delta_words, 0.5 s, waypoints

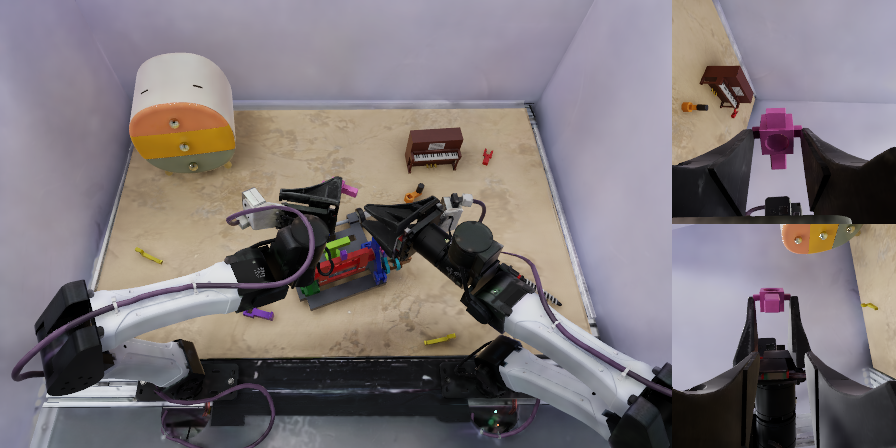R 69 685 398, -67 10 74, -5 98 -19, 38. L -5 679 448, 10 18 98, 13 -98 17, 39. Camera 966, 0 87 49, 100 0 0

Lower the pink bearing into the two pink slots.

R up 10 away 4 tipaway 2 cw 2 tipleft 3 close 1 L left 5 up 7 near 3 tipaway 2 ccw 1 tipright 2 close 39
